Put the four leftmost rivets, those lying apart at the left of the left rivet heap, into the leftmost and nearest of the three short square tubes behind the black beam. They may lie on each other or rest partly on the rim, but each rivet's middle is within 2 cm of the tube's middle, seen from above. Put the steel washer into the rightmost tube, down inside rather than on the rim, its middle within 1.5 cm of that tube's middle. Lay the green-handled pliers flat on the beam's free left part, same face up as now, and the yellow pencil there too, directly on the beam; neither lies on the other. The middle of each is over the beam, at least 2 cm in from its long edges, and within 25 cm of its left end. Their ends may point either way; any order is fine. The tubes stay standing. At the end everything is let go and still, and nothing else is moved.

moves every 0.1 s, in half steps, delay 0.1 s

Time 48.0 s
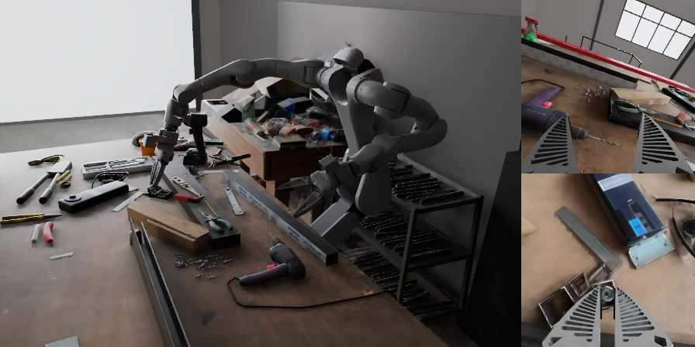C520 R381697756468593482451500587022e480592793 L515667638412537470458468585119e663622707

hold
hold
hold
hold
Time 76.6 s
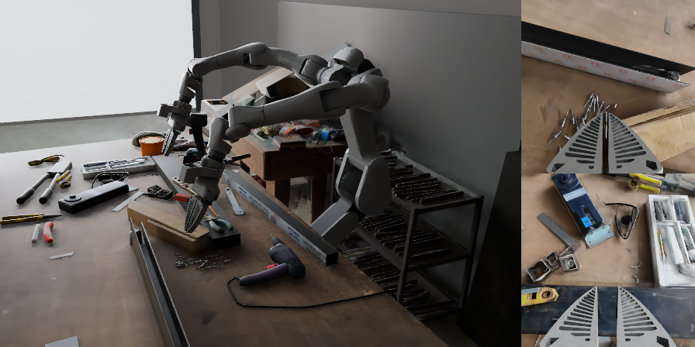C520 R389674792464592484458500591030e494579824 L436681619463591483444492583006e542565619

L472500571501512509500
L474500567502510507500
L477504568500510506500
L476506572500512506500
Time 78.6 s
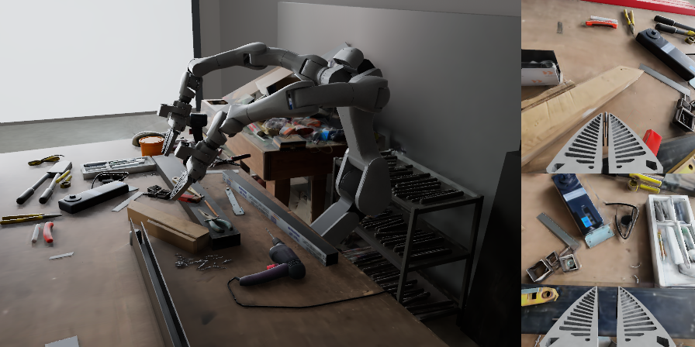C520 R389674792464592484458500591030e494579824 L413681684441581501479483596006e525569641

L477506570502510507500
L475504574501510509500
L479504571500510506500
L479504571500512506500
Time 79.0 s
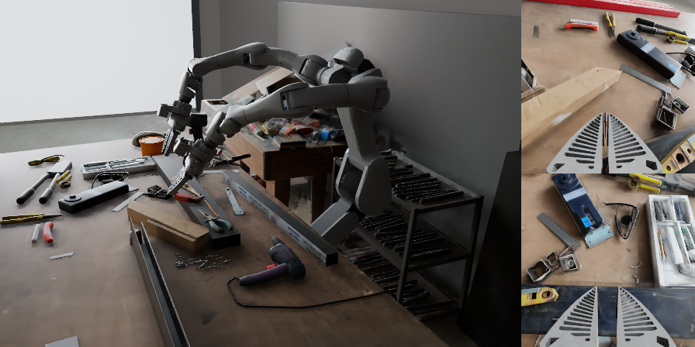C520 R389674792464592484458500591030e494579824 L409681697437578505485482597006e522572647

L477504575502512507500e486530533
L482508572502512507500e487532529
L486516569501512504500
L482514574500512506500
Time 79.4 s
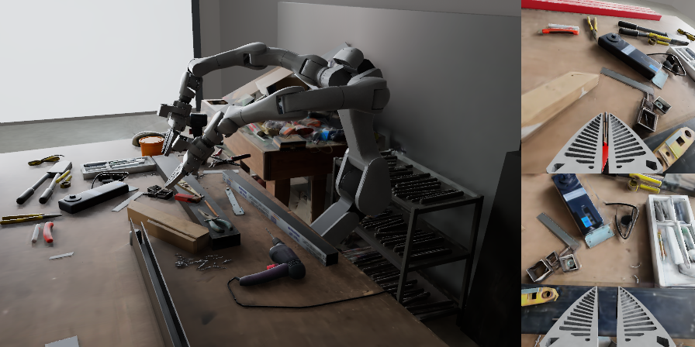C520 R389674792464592484458500591030e494579824 L404681711434574511494481598006e519576655

L480510572500512506500
L480516572500512506500
L479522571500512506500e491540548
L484524569501512504500e493542549
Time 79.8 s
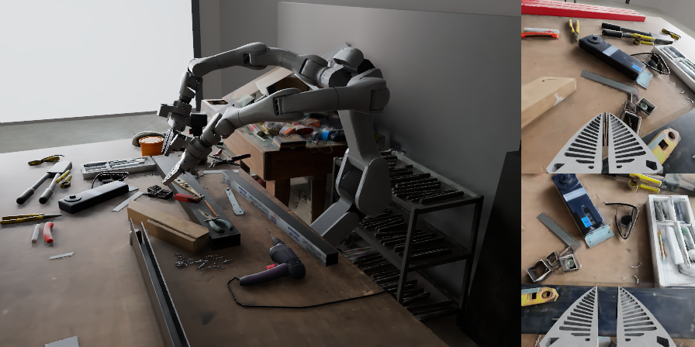C520 R389674792464592484458500591030e494579824 L398681724431571515503481598006e518580665

L487538565501510503500
L481538563501510504500
L485536560501510504500
L494524540501508504500
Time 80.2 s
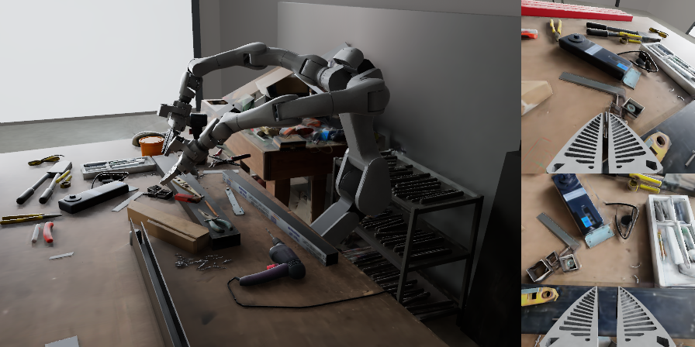C520 R389674792464592484458500591030e494579824 L394687735430568520509480598006e517587675

L498526529499506502500
L494526523499504502500
L496528524e507532532
L500524519499504502500e507528522
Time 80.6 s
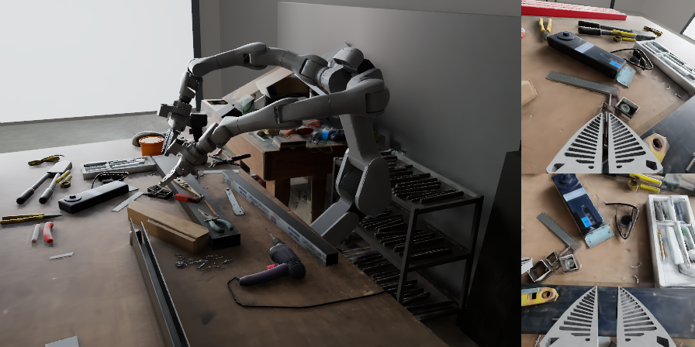C520 R389674792464592484458500591030e494579824 L392690740429567522512482597006e518592683

L509534510
L504522508
L502516507
L502516505
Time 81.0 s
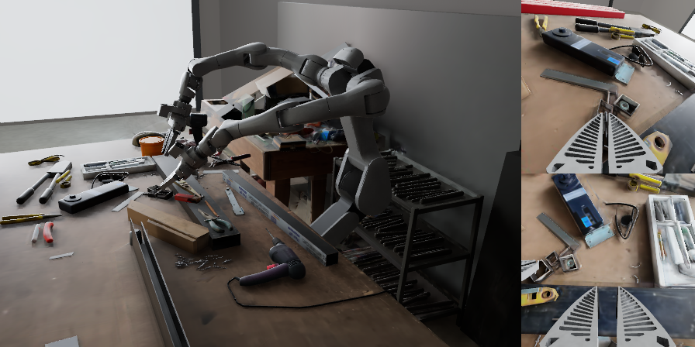C520 R389674792464592484458500591030e494579824 L393694741429567522513481597006e519595686

L501514504
L501516504
L502516505
L505512504e501510498
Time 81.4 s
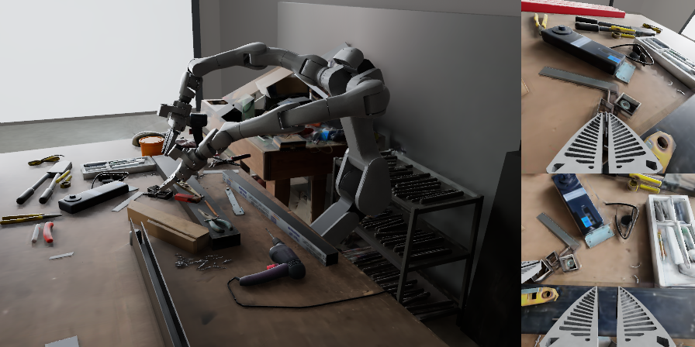C520 R389674792464592484458500591030e494579824 L392696741429567522513481597006e520596689

L505508504e498506493
L506512500
L504508499
L503506499
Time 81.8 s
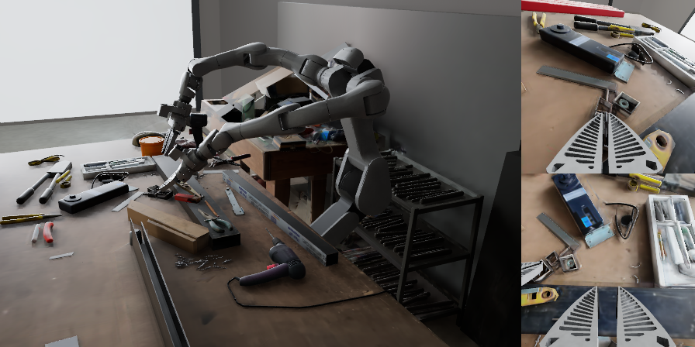C520 R389674792464592484458500591030e494579824 L392696741429567522513481597006e520597689

L502504501
hold
hold
hold
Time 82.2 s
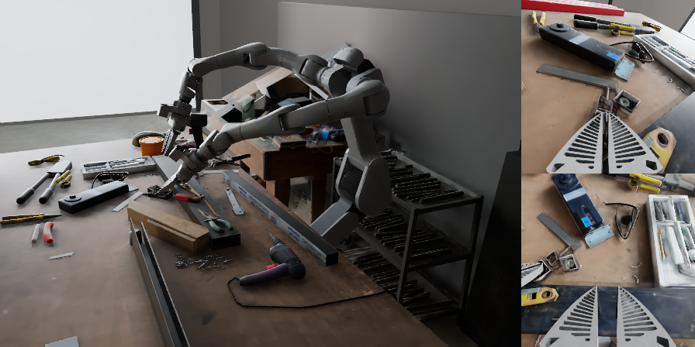C520 R389674792464592484458500591030e494579824 L393697741429567522513481597006e520597688

hold
L500500500502500501514
L500500500502500501507
hold
hold
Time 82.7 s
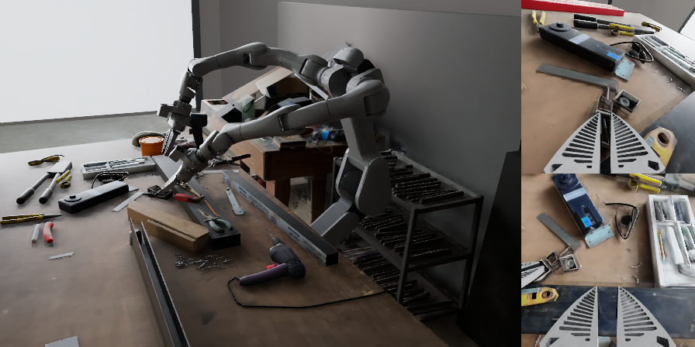C520 R389674792464592484458500591030e494579824 L393697741429567523513481597013e520597688

hold
hold
hold
L501474498
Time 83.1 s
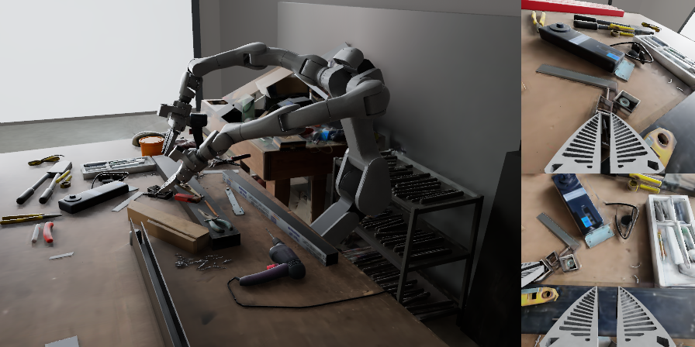C520 R389674792464592484458500591030e494579824 L393697741429567523513481597013e519596685

L501450498
L510432465499500497500
L525432437497500497500
L529448421497500497500
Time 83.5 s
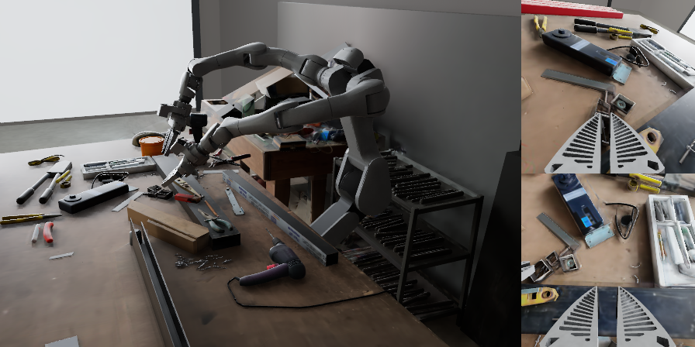C520 R389674792464592484458500591030e494579824 L397687737431568523513481597013e518591673

L528466423497498497500e508484395
L528476429e513496411
L536498430496500494500
L537500428496500494500
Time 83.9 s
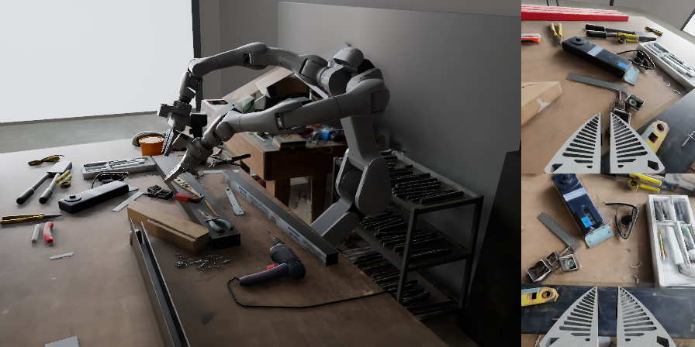C520 R389674792464592484458500591030e494579824 L403682724432570521513483598013e519587654

L533494433496498494500
L533496433498498495500
L535498432498500495500e528502436
L533500431e529506438
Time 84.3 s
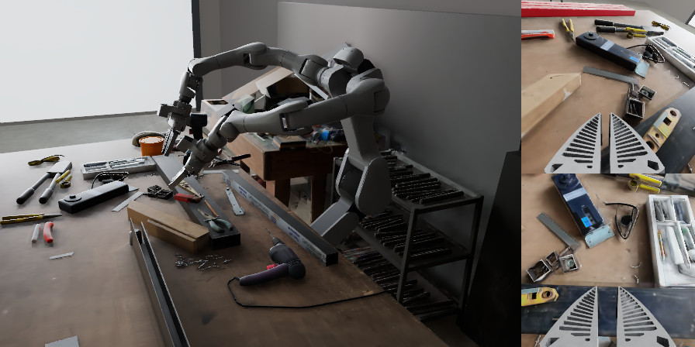C520 R389674792464592484458500591030e494579824 L409680711434572519511484598013e523585642

L538510431496500494500
L540508430496498494500
L535502432496498494500
L535502434498500495500
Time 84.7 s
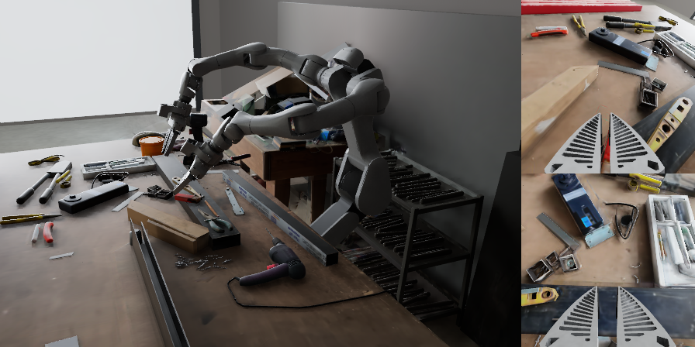C520 R389674792464592484458500591030e494579824 L417682697436575517510486599013e530585630

L535502432498500495500e537502450
L536502436497500497500e539506452
L539508433496500494510
L542508432496500494510
